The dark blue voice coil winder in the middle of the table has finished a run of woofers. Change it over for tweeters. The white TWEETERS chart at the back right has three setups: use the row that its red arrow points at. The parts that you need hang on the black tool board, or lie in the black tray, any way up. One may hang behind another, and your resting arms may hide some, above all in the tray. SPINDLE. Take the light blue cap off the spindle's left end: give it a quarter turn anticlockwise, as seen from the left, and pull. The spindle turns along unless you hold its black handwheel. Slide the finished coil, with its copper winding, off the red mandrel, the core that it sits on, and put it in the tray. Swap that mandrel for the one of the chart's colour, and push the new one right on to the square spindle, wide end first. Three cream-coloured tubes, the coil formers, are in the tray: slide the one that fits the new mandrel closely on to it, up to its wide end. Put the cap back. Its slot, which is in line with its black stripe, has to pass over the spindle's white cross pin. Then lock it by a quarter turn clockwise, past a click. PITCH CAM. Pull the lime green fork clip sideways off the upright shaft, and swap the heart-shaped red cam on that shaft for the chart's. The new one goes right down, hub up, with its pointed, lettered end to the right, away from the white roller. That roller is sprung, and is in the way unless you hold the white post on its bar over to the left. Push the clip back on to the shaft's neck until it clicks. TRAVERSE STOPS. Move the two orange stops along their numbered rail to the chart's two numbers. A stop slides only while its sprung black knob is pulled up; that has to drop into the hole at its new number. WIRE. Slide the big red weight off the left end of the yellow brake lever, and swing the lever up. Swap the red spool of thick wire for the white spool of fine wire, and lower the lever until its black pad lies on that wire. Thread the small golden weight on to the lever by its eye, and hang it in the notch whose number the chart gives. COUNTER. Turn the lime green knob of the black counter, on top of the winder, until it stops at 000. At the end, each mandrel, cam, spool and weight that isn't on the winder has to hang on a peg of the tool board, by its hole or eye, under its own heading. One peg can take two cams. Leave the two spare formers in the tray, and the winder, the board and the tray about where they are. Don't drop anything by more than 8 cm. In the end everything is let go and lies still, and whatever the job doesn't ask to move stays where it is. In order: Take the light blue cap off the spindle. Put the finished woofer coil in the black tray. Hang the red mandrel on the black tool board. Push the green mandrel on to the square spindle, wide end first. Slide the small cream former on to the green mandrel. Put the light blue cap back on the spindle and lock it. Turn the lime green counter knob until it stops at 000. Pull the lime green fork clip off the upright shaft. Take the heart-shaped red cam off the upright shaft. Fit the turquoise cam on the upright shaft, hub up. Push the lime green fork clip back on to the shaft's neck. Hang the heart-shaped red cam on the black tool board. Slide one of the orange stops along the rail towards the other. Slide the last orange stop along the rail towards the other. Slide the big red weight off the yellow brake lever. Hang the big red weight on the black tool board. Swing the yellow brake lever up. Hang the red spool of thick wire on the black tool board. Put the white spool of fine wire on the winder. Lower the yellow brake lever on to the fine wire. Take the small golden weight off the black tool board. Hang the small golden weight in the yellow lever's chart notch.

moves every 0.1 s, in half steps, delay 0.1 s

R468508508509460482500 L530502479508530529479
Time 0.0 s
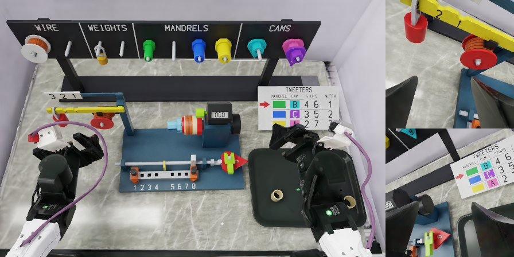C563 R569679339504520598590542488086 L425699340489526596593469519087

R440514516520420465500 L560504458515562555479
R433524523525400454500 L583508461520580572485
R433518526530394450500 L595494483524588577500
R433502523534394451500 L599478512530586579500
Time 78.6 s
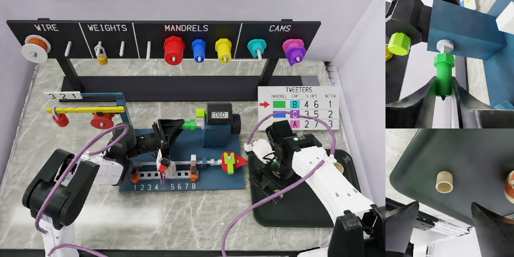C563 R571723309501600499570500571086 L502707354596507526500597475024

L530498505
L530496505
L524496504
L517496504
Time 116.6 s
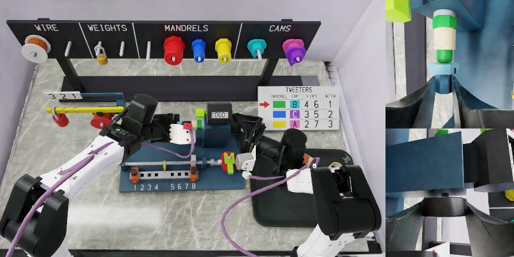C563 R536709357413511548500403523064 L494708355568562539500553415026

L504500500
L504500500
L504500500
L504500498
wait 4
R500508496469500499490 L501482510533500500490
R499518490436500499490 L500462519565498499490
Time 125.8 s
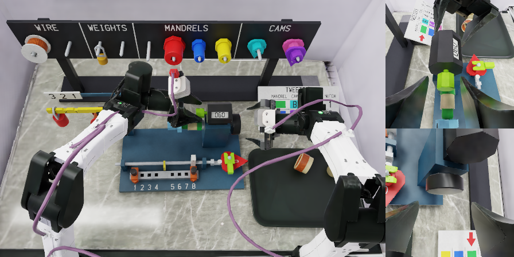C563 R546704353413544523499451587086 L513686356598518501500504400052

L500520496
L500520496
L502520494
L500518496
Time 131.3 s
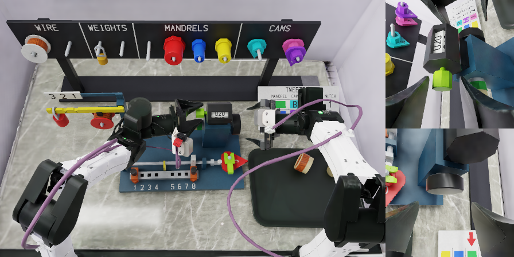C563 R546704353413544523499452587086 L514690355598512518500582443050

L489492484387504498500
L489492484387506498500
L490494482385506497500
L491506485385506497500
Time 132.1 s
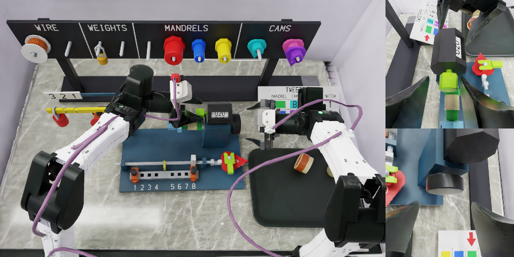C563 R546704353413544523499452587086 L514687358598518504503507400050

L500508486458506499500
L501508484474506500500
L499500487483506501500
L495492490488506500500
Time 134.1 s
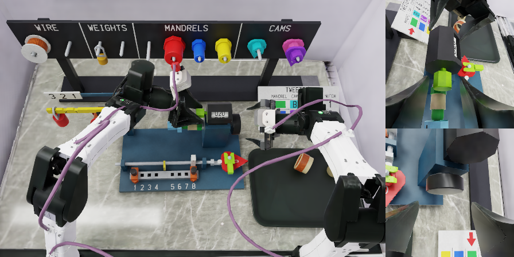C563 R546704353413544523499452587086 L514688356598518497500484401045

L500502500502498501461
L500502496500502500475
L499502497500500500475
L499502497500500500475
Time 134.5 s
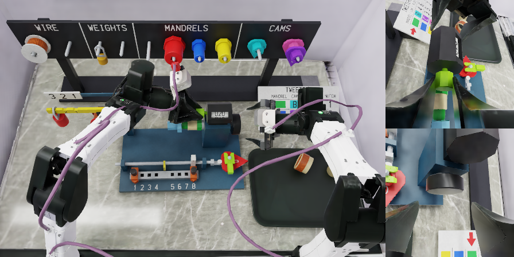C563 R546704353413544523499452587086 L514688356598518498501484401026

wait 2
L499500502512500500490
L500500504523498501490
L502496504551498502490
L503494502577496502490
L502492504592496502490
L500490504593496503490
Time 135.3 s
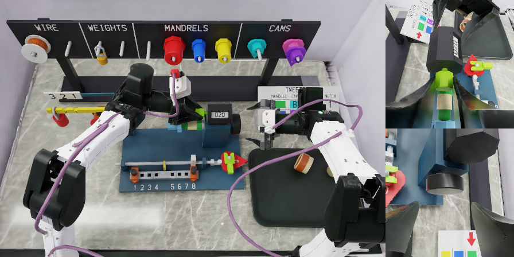C563 R546704353413544523499452587086 L514688356598518502501504400026

L500488504593494503490
L500486504593494503490
L499486502592494502490
L497486501589494503490
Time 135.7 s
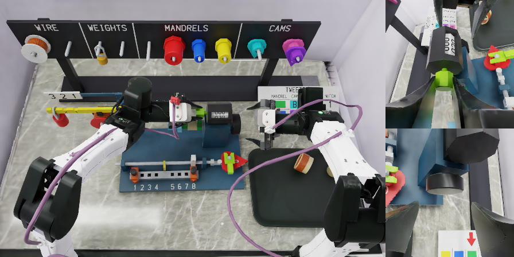C563 R546704353413544523499452587086 L514688355598516510501546411026

L497490498577494502490
L498492496567494503490
L496498500541496503490
L493504503519496503490
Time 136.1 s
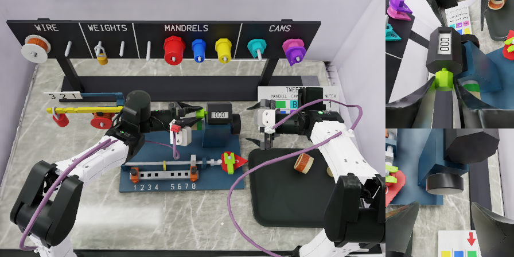C563 R546704353413544523499452587086 L514688354598512515501573432027

L493504503512498503490
L493504503511498505490
L494504501511498505490
L496504500511498505490
L496504500511498505490
L496504500509498504490
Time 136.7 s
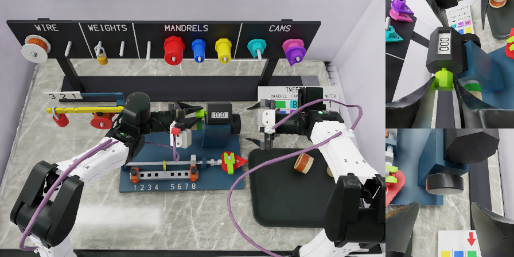C563 R546704353413544523499452587086 L514688354598512515501575434027

L496504500509498504490
L496504500508498503490
R508508472487530499469 L496504500508498503516
R518516447472562499469 L496504500508498503516
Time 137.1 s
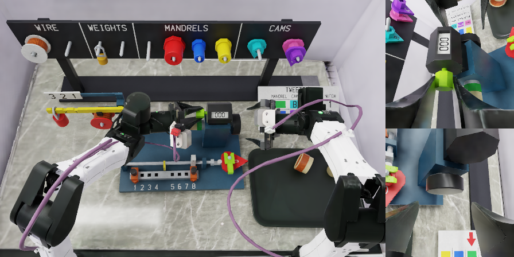C563 R546704353414544524499452588082 L514688354598512515501576435027

R517518430461586498478 L496504500507498504516
R511506445458600502500 L498496503
R508506472457608503500 L498486496497496501500
R511524476452614505500 L497480486492494502500
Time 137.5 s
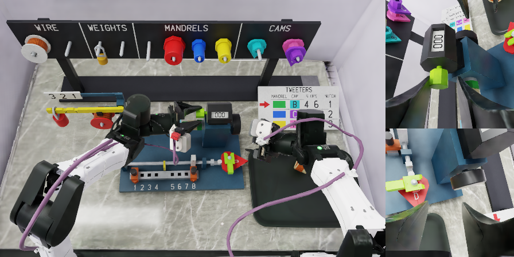C563 R545703339425551542526465590055 L513691354598514515499578437042

R512526477449616505500 L490466467484490499500
R512520477450618503500 L484452451476486496500
R512522477452618500500 L450472441453472491500
R513528473451618499500 L418496440434460488500
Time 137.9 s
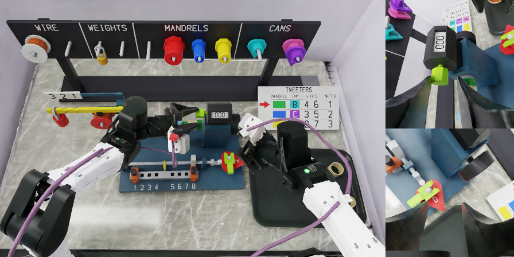C563 R541703333447562558563483576055 L510687350597515519502575434042

R512518474454618497500 L389536436412450488500
R511514476457618496500 L378556435401444488500
R506516476458612494500 L373562435396440488500
R503518473461606494500 L375564429396440488500
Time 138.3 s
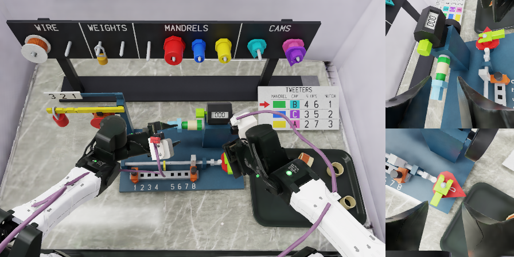C563 R536702327473575560590497544055 L495690338592521533520548414042

R500516486472586496500 L389554433409446486500
R496512500482566498500 L400548440418452487500
R505538508491544496500 L427536458438464489500
R507564514497528493500 L452526471453476491500
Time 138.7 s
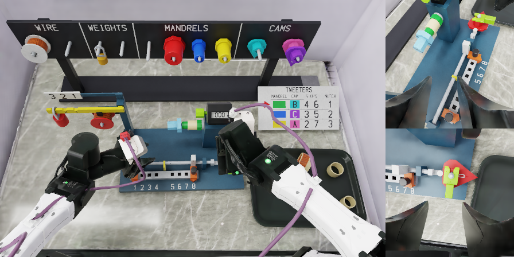C563 R532702325491584554599502512055 L477695329583531546545513411042

R514552516500516493500 L481516485476488494500
R516536515500510493500 L499506494491496496500
R511518519503508495500 L505502496
R511514519505508496500 L504498500
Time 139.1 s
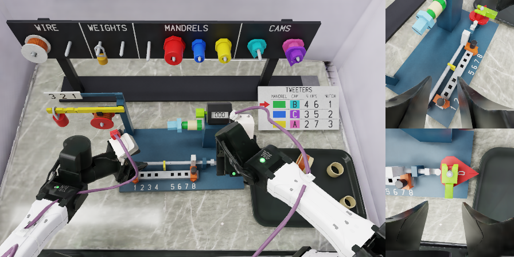C563 R533706324494585552600502507055 L473697327581535548550503414042

R510514518503508495500 L502496501
R509514520505508496500 L503496502
R509514520505508496500 L503496502
R510514518504508493500 L503496502
R508514517503508495500 L503496502
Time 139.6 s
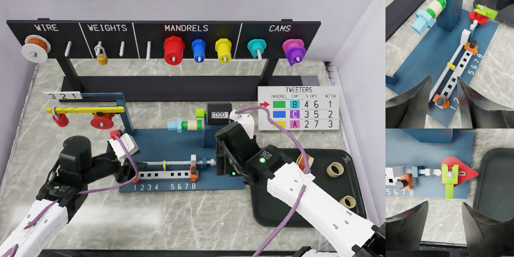C563 R532706324494585552600502507055 L473698326581535548550502414042

R510514514502506494500 L502496504
R509512508500506496500 L502496504
R507506504 L503496502
R506504499
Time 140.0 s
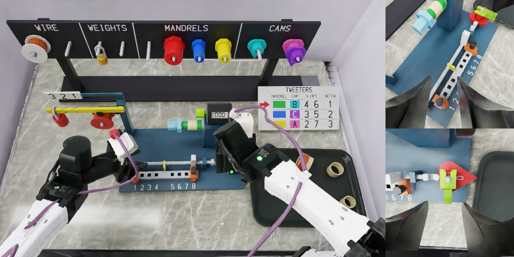C563 R533707326497584553600500505055 L473697327580534548551501414042

R504504498
R502504497
R502504497
R499502497
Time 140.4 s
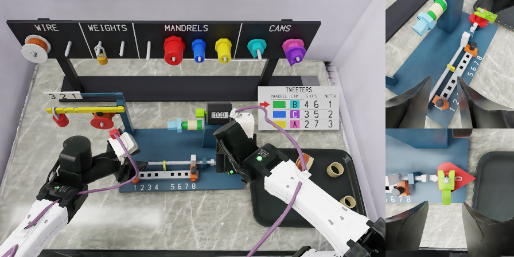C563 R533707327498584554600500504055 L473697327581534549551501414042

R499502497
hold
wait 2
R497514505503498502500
R493528510505500503500
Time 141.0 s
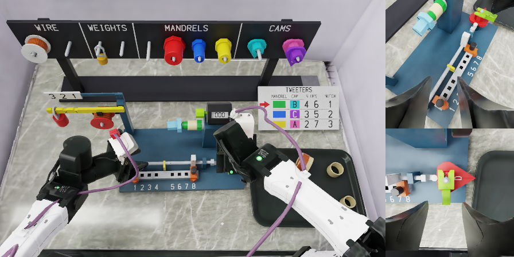C563 R533708326498584553600500504055 L473697327581534549551501414042

R495542508
R495544511
R495538511
R496532509503500502500
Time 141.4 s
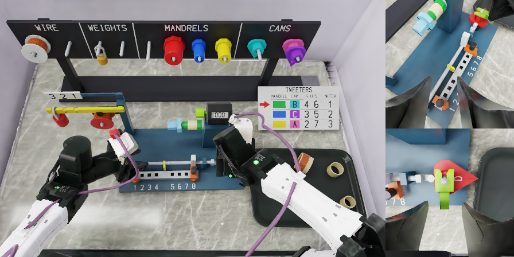C563 R534715326499585553600499503055 L473697327581534549551501414042

R496520509
R497514508
R498506506
R500502504
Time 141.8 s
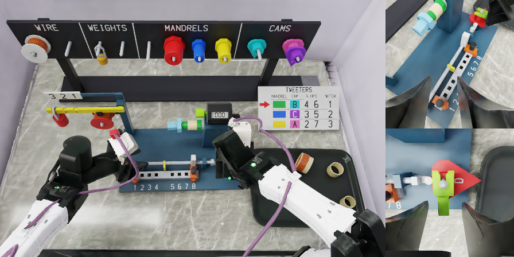C563 R534719326499585553600499503055 L473697327581534549551501414042

R497498505
R497496505
R498496503
R498498503
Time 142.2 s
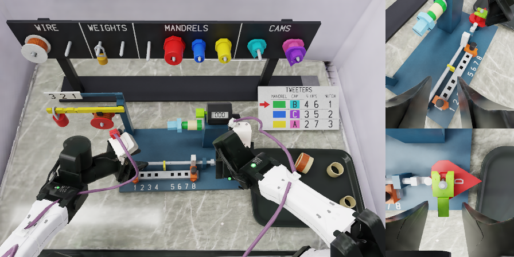C563 R534719326499585553600500503055 L473697327581534549551501414042

hold
hold
hold
hold
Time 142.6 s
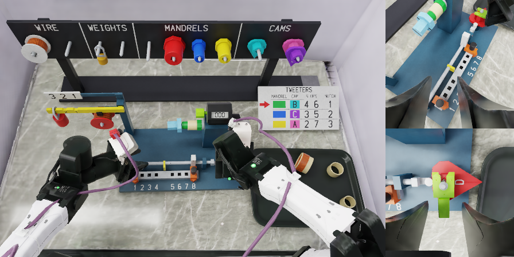C563 R534719327498584554600500503055 L473697327581534549551501414042

hold
hold
R500498500498500499460
R500498500498500499460
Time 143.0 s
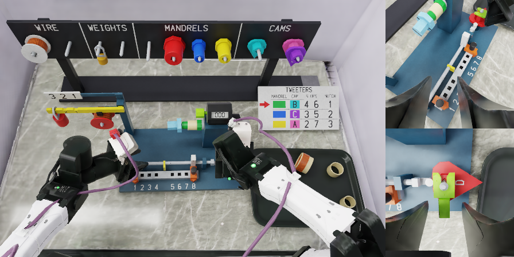C563 R534719327498584554600500503050 L473697327581534549551501414042

R500498500498500499460
R500498500498500499484
R500498500498500499485
R500498500498500499486
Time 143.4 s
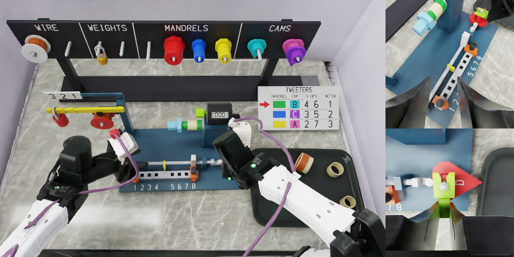C563 R534719327498584554600500503016 L473697327581534549551501414042

R500498500498500499486
hold
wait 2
R500498500
R502494489
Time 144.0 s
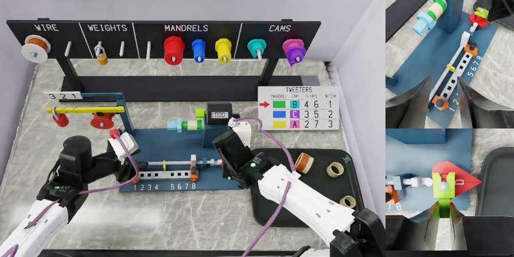C563 R534719327499585553600500503016 L473697327581534549551501414042

R501490479502500501490
R503490469
R506490458
R509494442500502500490
R510496426498504499490
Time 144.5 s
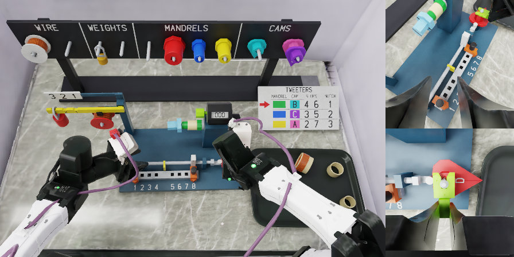C563 R534719325498585553600500503016 L473697327581534549551501414042

R517516399487504501490
R523540379478506505490
R533564371471506505490
R531574375470506507490
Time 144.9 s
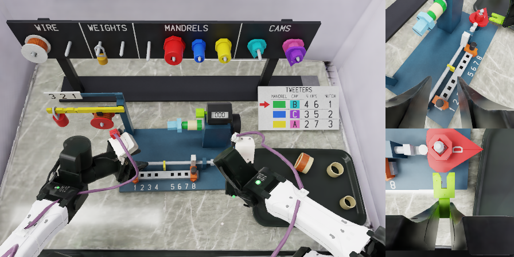C563 R536721312499587549600500503016 L473697327581534549551501414042

R515578414478504508490
R501582451487502508490
R495566475493502507490
R489550488498500506490
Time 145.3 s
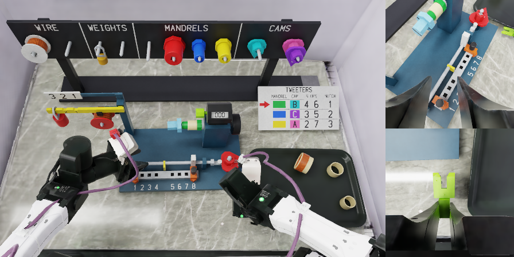C563 R541732299501592538600498501016 L473697327581534549551501414042

R493532493500500504490
R496522495502502504490
R498520492
R501518491
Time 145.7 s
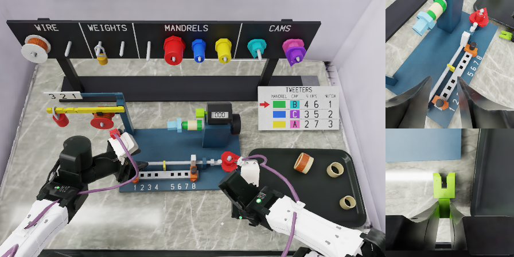C563 R541735300501593538600499500016 L473697327581534549551501414042

R501516491
R501516491
R501514491
R501514491
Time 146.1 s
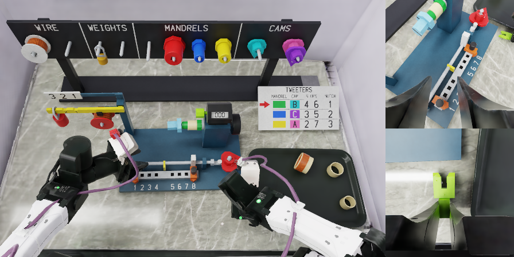C563 R541735299501592538600499500016 L473697327581534549551501414042

R501512491
R496506495
R497502498
hold
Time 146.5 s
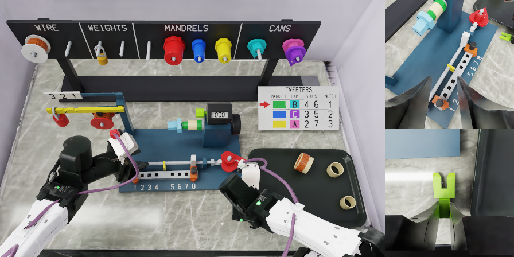C563 R541737298501593538600500499016 L473697327581534549551501414042

hold
hold
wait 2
R500498500500500500540
R500498500500500500540
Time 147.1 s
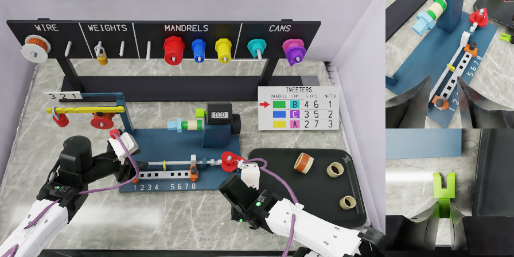C563 R541737298500593538600500499017 L473697327581534549551501414042

R500500500500500500536
hold
hold
hold
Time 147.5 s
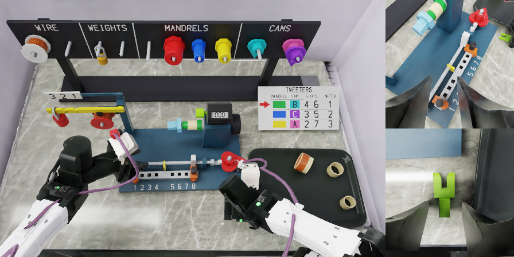C563 R541737298500593538600500499055 L473697327581534549551501414042

hold
R502500497499500497500
R505500496
R504478493
R506458494
R505432489498490496500
R498412492499480497500
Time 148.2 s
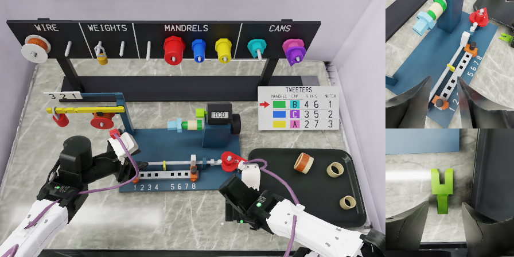C563 R542736297501593537600499500055 L473697327581534549551501414042

R498412503498456496500
R503424509497434493500
R507442519490412489500
R509454527487398487500
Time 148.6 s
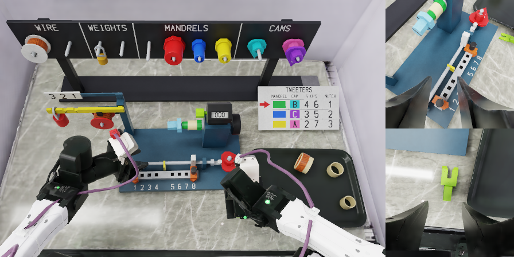C563 R540724299495592538599499516055 L473697327581534549551501414042

R502454537489388488500
R496456540487382487500
R490458548486380489500
R485456557487380491500
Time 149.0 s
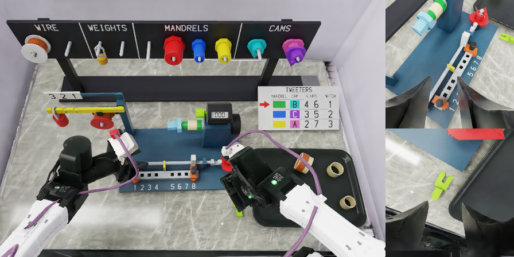C563 R542717305485594530581495558055 L473697327581534549551501414042

R480456568487380491500
R477456573484380492500
R470456580485384493500
R469456585484388495500
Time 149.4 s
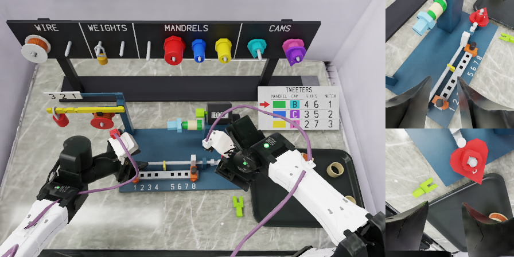C563 R539710319479597516542494590055 L473697327581534549551501414042

R472466573489410498500
R475472560493432500500
R487510527492458502500
R492540509492476505500
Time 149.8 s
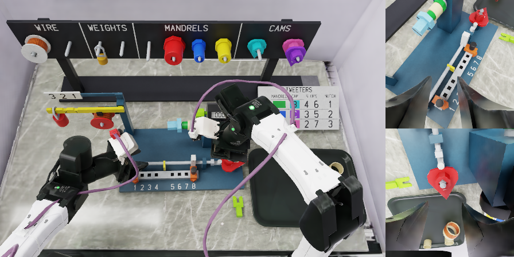C563 R534706333479597507505494600055 L473697327581534549551501414042

R495546490488488504500
R492538483488494504500
R489518491491496506500
R487512494493496507500
